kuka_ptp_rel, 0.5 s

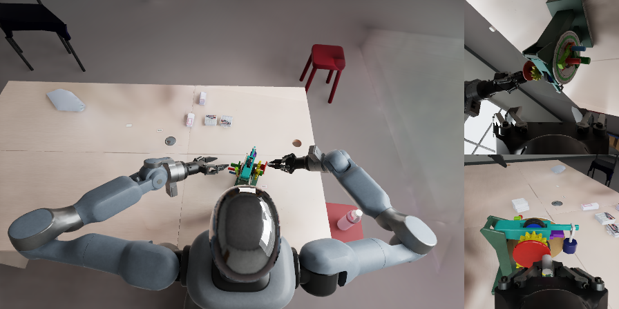R joints -14 22 -28 97 49 -13 -48, 485 -151 178, 24 80 -55, 96 -29 0, 15. L joints -56 -10 99 -127 70 -15 -5, 429 68 290, 46 -78 -42, 64 62 -45, 80. Camera -116 27 1247, 52 0 -85, 2 -100 1

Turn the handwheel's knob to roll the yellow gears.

R: PTP_REL {A1 0.31, A2 -0.58, A3 0.38, A4 1.08, A5 0.52, A6 -0.91, A7 0.11}
R: GRIP(0.0)
L: GRIP(79.7)
